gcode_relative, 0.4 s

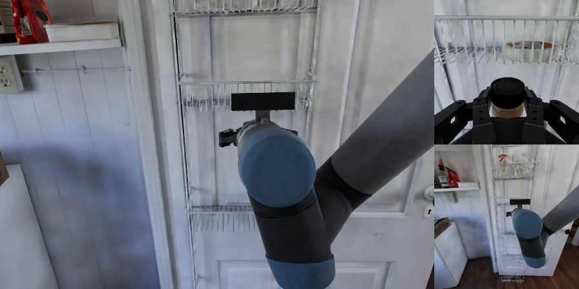R 554 357 204, 94 -26 -21, -26 -96 0, 41. Camera 34 546 398, 91 -20 -37, -23 -97 -3

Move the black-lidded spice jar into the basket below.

G91 G1 X13.3 Y3.6 Z-19.9 A0.0 B0.0 C0.0 S1.2
